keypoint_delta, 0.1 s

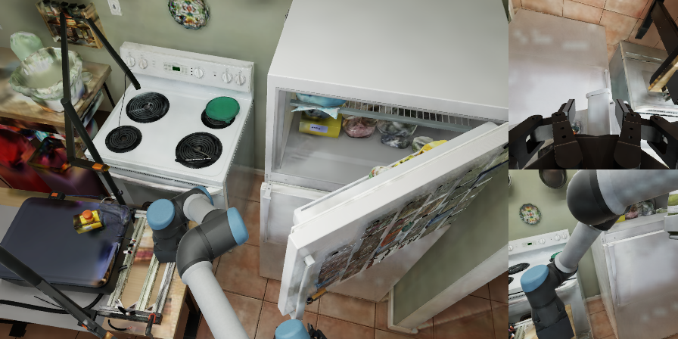R 149 1217 252, 0 76 65, -100 0 0, 48. Camera 1481, 0 81 58, 100 0 0

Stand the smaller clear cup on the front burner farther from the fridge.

R496487498480506491529507493
